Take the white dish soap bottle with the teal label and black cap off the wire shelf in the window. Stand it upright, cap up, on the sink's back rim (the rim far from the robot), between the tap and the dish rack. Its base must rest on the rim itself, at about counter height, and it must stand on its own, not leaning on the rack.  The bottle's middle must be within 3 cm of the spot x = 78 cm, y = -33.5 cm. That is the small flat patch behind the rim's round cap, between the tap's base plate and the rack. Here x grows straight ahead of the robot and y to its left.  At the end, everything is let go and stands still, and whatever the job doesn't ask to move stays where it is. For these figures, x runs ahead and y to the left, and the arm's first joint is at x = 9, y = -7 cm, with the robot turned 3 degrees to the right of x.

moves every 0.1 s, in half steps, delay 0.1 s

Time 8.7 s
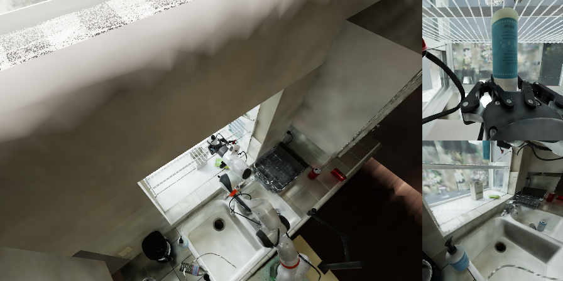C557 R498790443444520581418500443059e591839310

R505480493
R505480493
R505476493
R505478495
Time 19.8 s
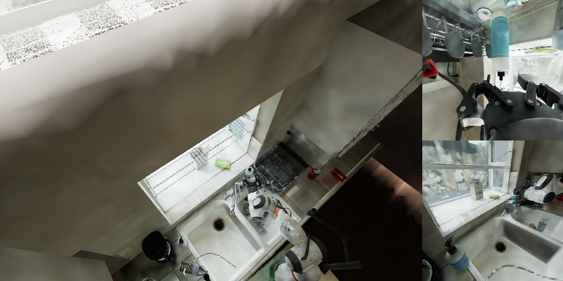C557 R576888422501518598400499501076e621811276

R502502479
R502500481
R502500481
R501498484
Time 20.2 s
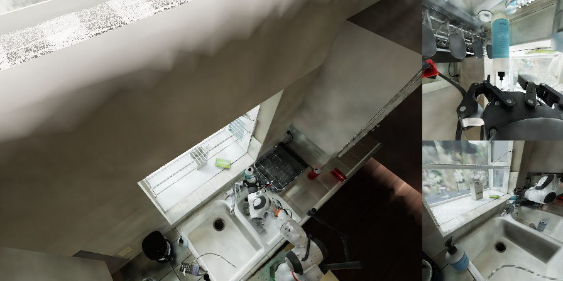C557 R576889420501519598400499502076e621811275

R501496487
R503496493
R503498497
hold
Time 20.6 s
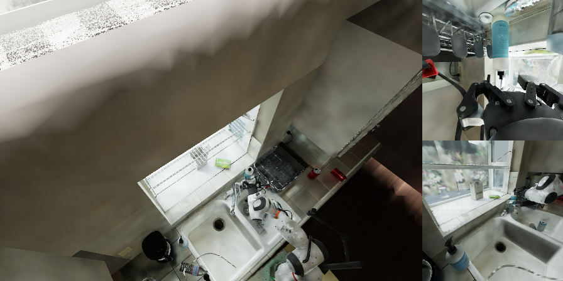C557 R576888418502519598400500502076e622811274

R503502503
R501502504
R499502504
R497502503
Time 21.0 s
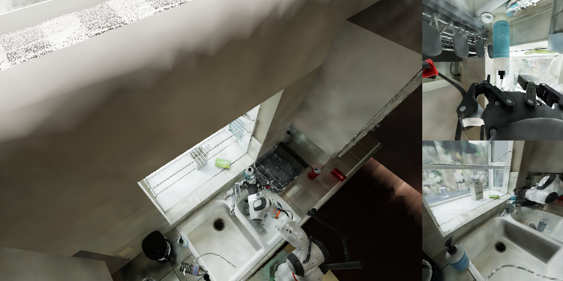C557 R576888418503519598400500503076e622811273

R497502503
R497502503
R499502504
R499502504
R499502504
R499502504
R499502504
R499502504
R499500504
R498500502
R497498503
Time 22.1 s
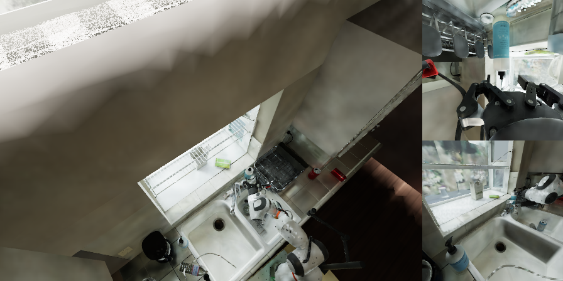C557 R576889418503519598400500503076e622811273

done
